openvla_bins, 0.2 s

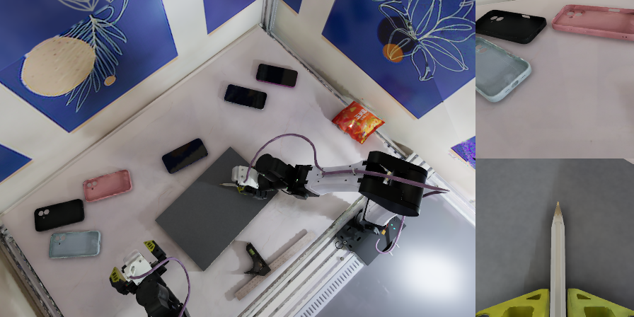R 9 85 989, -73 16 66, 6 -95 29, 7. L -298 279 872, -67 -49 55, 72 -61 33, 93. Camera 999, 0 -29 -96

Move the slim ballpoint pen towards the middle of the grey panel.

127 126 119 128 128 129 0 128 128 128 128 128 128 255
